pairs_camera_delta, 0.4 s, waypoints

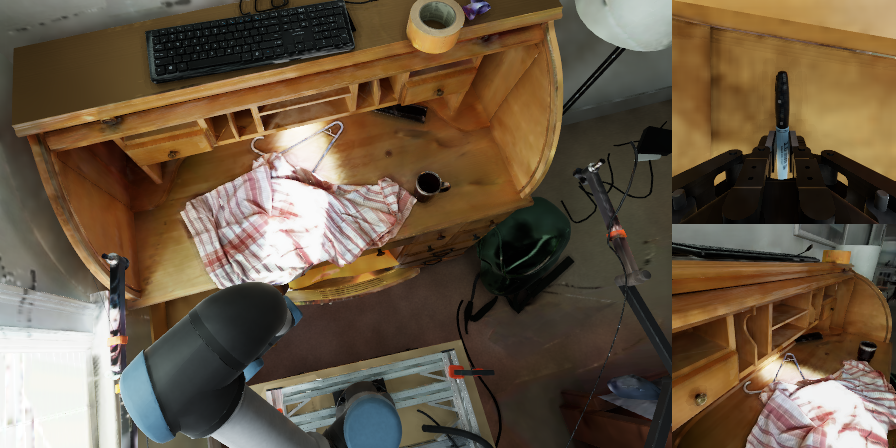R -318 299 1163, -5 19 98, -91 38 -13, 11. Camera 1260, 0 -33 -94

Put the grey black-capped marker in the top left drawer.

position x=-1 y=+1 z=+8 rotation rx=+0.1 ry=+0.0 rz=+0.0 grip=-11
